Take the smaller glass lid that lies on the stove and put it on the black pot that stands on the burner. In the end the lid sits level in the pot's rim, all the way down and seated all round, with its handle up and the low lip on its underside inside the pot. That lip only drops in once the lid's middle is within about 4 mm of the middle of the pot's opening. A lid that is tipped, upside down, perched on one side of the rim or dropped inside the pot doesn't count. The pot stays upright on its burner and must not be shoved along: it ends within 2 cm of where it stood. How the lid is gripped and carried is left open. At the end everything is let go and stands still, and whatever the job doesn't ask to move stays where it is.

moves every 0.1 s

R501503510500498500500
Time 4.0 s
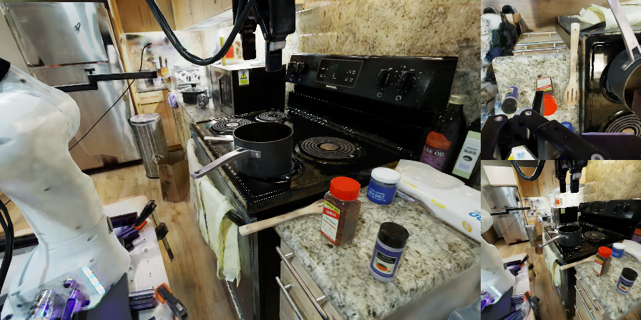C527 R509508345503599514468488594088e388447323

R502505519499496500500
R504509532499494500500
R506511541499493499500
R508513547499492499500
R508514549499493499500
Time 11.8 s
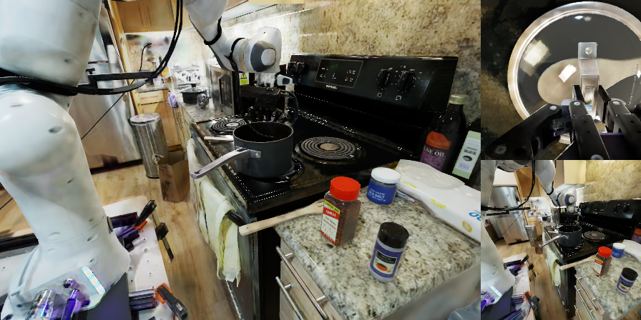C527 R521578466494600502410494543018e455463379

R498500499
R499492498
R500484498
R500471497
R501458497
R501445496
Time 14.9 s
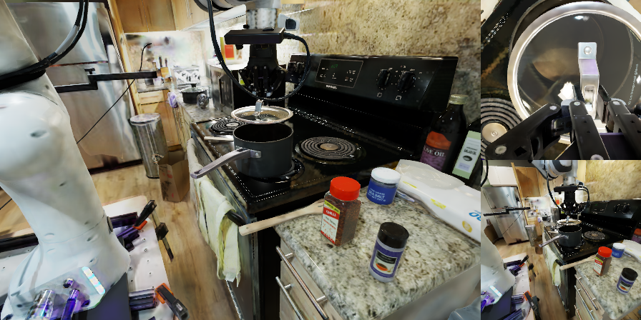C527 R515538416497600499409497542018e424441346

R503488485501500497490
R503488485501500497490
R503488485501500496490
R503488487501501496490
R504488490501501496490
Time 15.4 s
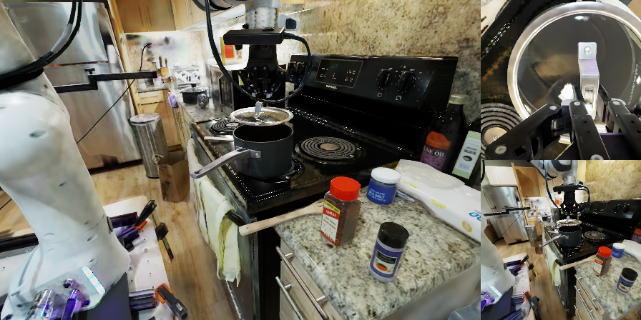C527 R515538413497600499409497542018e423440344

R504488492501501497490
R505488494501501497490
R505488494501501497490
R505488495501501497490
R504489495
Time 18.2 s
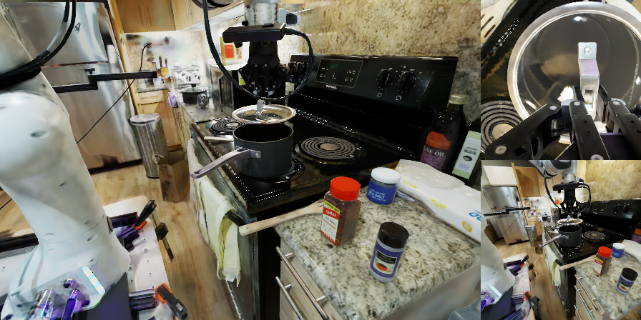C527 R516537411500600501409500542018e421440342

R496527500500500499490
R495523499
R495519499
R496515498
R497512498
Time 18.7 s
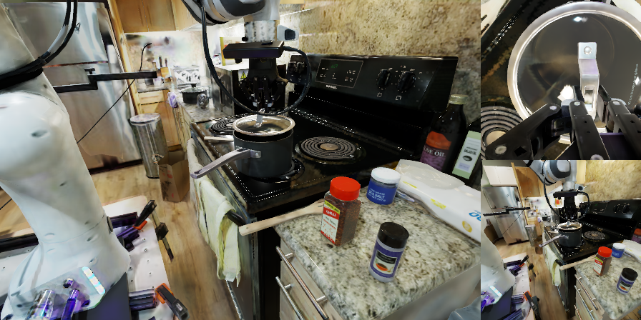C527 R516545412500600501409500542018e423440344

R497511498
R497509498
R497508498
R497507498
R497506498
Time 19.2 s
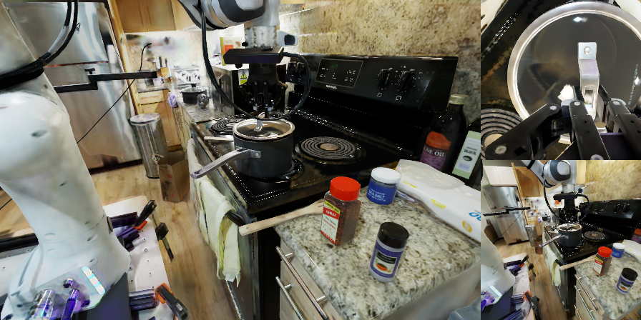C527 R516547412501600501409500542018e423441344

R497506498
R497506498
R497506498
R497505498
R497504498
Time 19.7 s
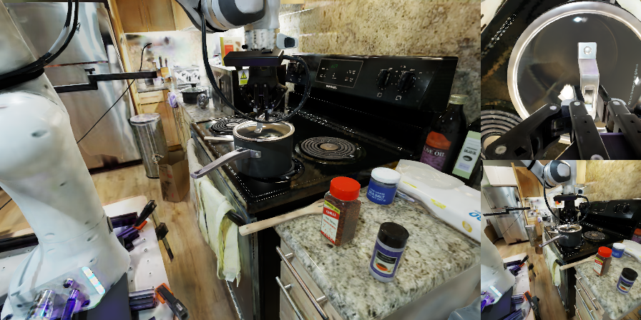C527 R516549412501600501409500542018e424441344

R497503498
R497502498
R497502498
R497501498
R497501498
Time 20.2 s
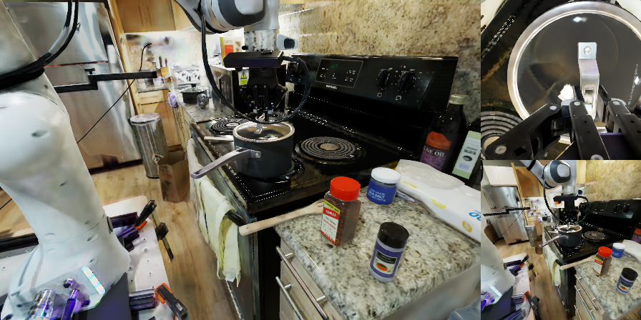C527 R515549412501600501409500542018e424441344

R497501498
R497500498
R497500498
R497500499
R498500499
hold
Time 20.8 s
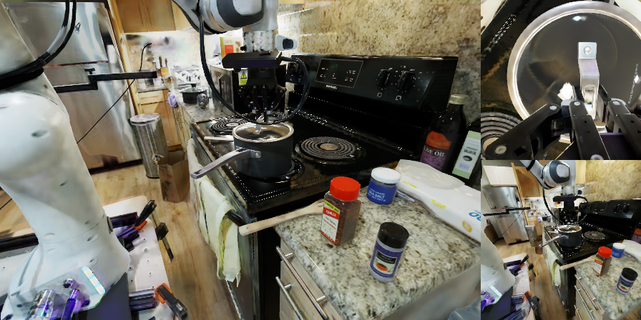C527 R515549411501600501409501542018e423440344

hold
hold
hold
R501500500500500500528
R501500500500500500528
R501500500500500500528
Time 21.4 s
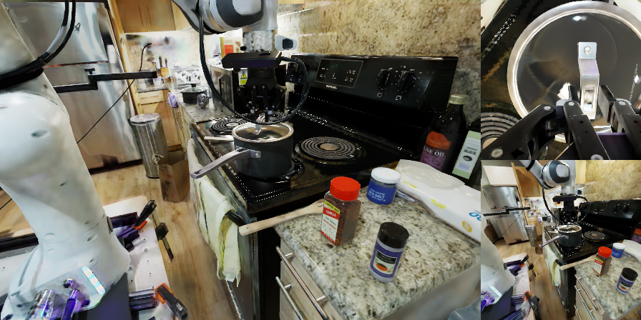C527 R515549411501600501409501542032e423440344

R501500500500500500519
R501500500500500501510
hold
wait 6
R500488501
R500475501
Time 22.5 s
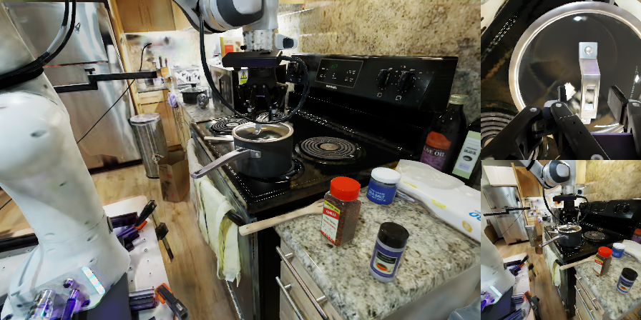C527 R515548411501600501410500543046e422440344

R500457501
R499443500
R498438499
R497439498
R497459498
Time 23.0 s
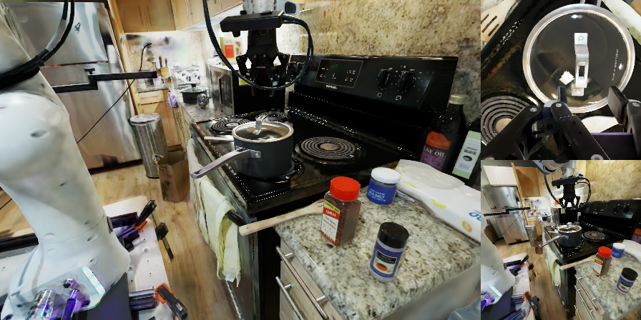C527 R515531412501600500409501543046e419440341

R497479499
R498494499
R498501499
R498502499
R499502499
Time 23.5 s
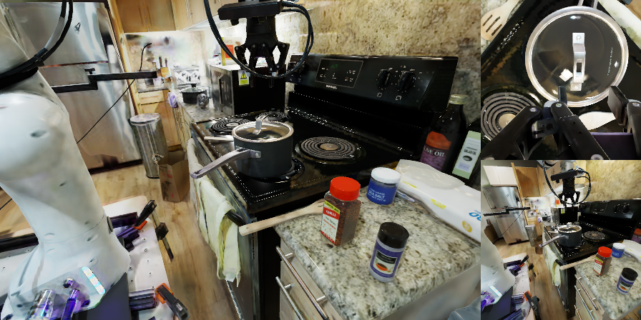C527 R515525411501600501409501543046e418440340

R499502500
hold
hold
hold
hold
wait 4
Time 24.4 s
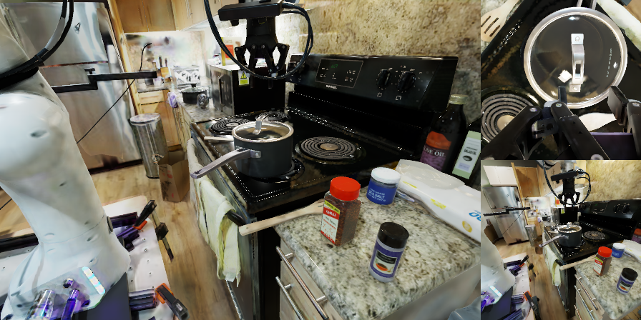C527 R515526411500600500410500543046e418440341

hold
hold
hold
hold
hold
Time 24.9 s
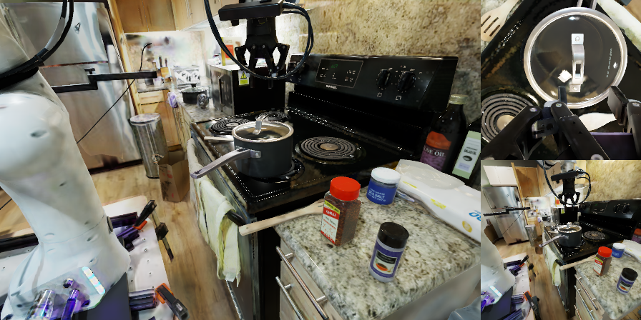C527 R515526411500600501409500542046e418440341

hold
hold
hold
hold
hold
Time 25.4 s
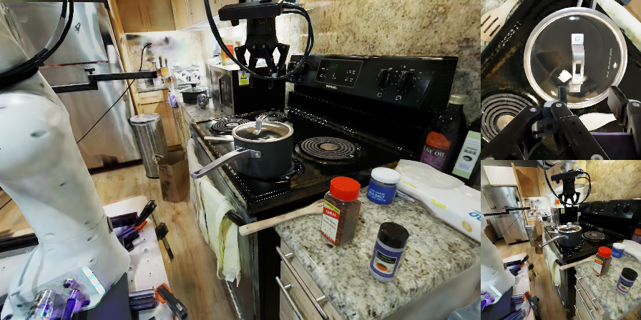C527 R515526411500600501409500542046e418440341

hold
hold
hold
hold
hold
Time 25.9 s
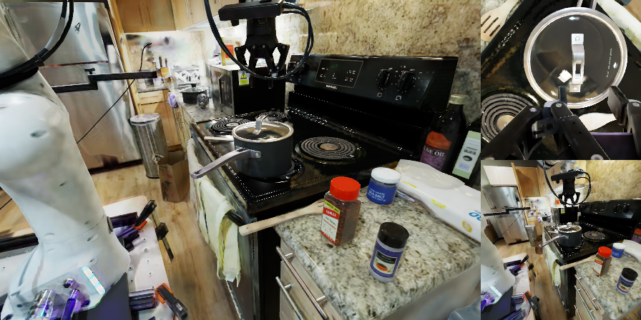C527 R515526411500600501409500542046e418440341

done
